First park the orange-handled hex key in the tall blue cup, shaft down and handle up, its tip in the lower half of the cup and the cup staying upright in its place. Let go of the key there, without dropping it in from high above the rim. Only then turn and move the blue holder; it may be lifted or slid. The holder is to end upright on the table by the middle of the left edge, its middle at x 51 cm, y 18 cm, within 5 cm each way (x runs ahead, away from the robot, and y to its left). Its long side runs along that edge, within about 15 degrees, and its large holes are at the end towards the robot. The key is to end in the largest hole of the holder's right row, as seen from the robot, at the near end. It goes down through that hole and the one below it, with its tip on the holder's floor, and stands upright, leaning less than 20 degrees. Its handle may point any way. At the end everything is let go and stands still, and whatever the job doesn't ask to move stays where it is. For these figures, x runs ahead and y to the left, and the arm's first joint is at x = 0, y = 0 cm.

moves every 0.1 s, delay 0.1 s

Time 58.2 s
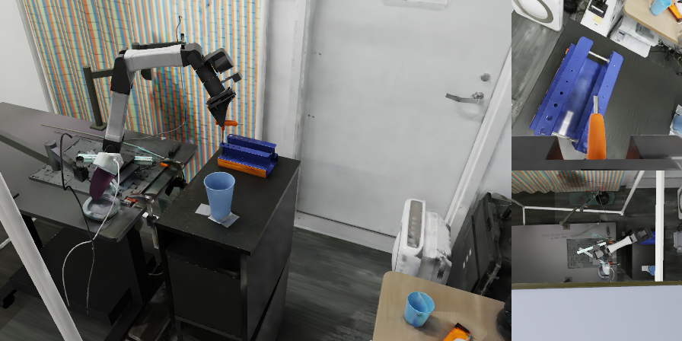C535 R473680568550583474498471404017

R500500499501500497490
R501502499501500497490
R501502499
R501502499
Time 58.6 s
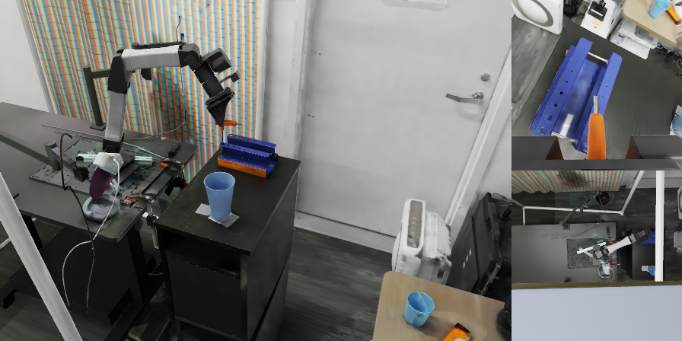C535 R473680568552581474497471404017

R502502499
R501502499
R500502499
R500503499
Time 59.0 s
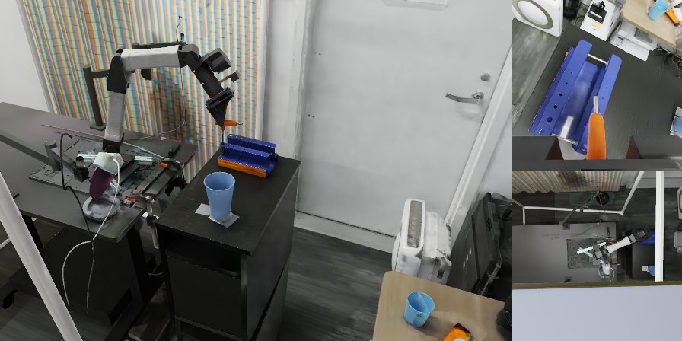C535 R473680568553581474497471404017

R500502499
R500502499
R500502500
R500503500
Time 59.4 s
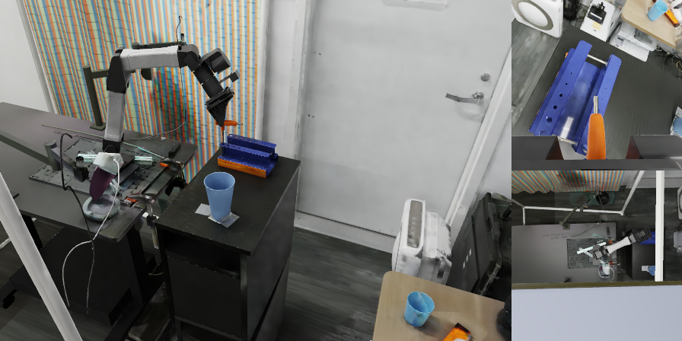C535 R473680568553580474497471404017

R499502500
R499502500
R499502500
R499502501
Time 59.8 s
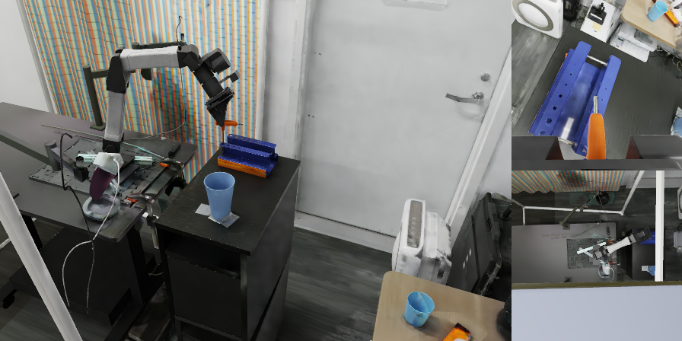C535 R473680568554580474496472404017

R499502501
R499502500500500501529
R499502500500500501529
R498502500500500501527
R500498500500500500506
R500496500
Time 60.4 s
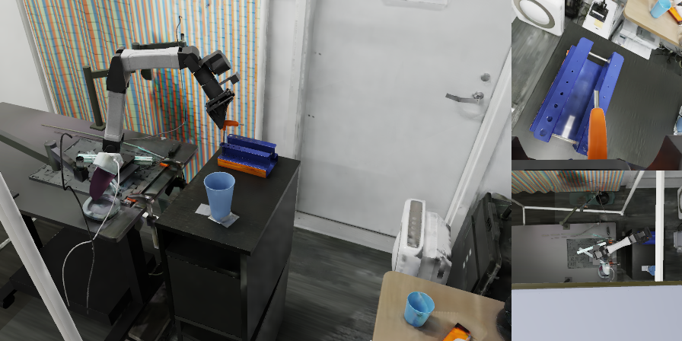C535 R473681568552581475497472404046

R500496500
R500496500
R500496500
R500496500
R489483503500500499505
R478469507499500498505
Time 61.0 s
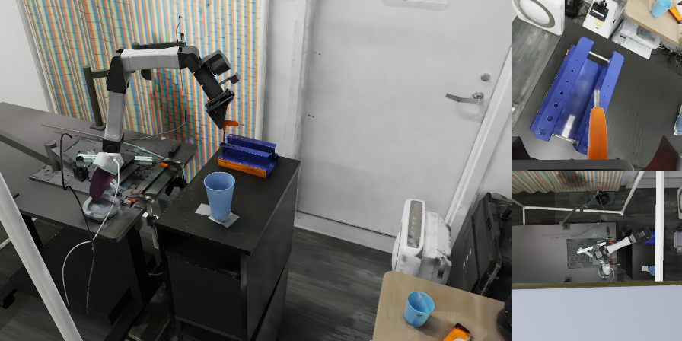C535 R473681568552582475497472404045

R471468507499500498513
R468469505499501497510
R469474504499501497506
R474481502
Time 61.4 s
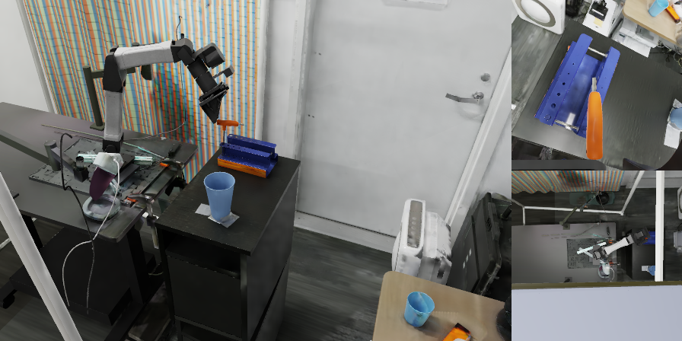C535 R466673569553581475497472404060

R478489501
R481495501
R482497502
R483496502
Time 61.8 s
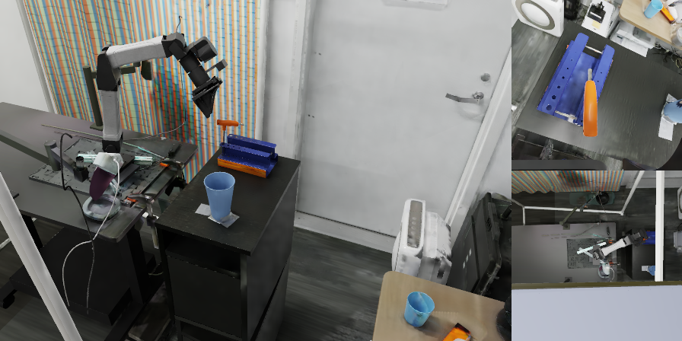C535 R462671569553581474496472404060

R483493502
R484492502
R486494501
R489496501
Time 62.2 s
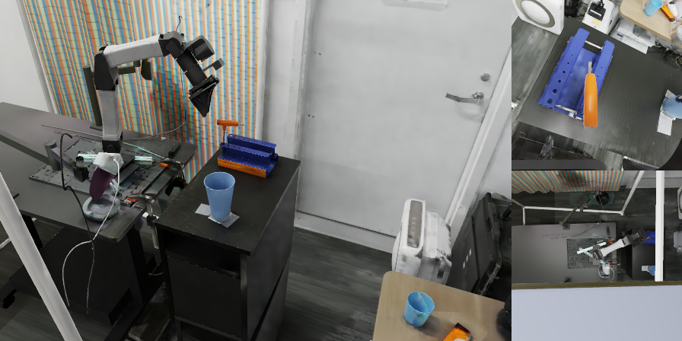C535 R459669570553581474496472404060

R491498501
R493498501
R493498501
R493498501
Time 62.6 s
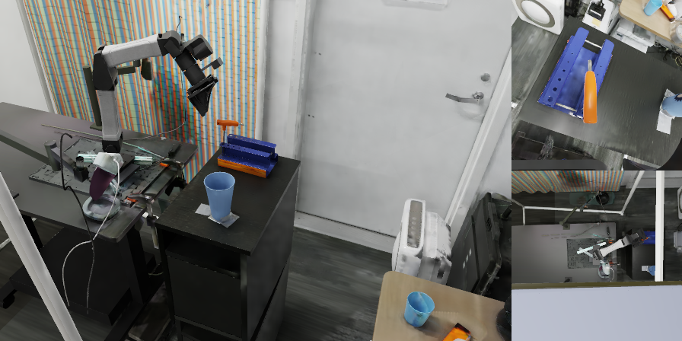C535 R458669570553581474496472404060

R494497501
R496497500
R499498500
hold
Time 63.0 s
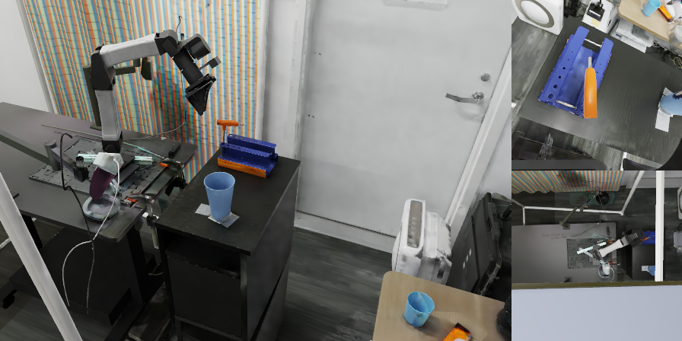C535 R457668570554580473495471404060

hold
hold
hold
hold
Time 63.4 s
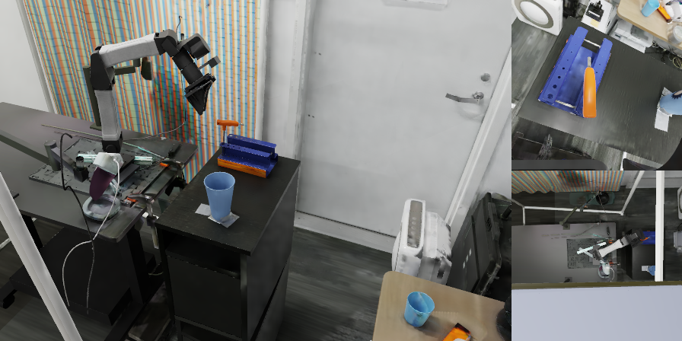C535 R457668570554580473495471404060

hold
hold
hold
hold
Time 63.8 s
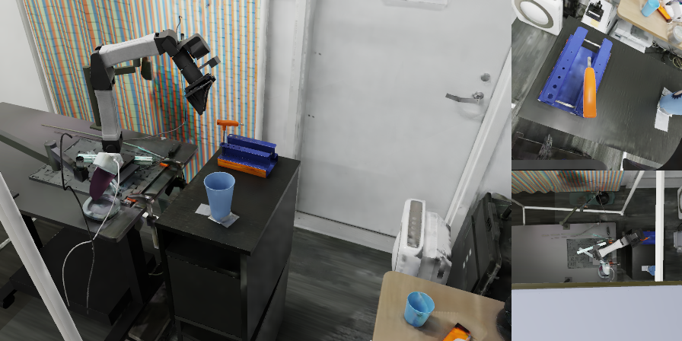C535 R457668570554580473495471404060

hold
hold
hold
hold
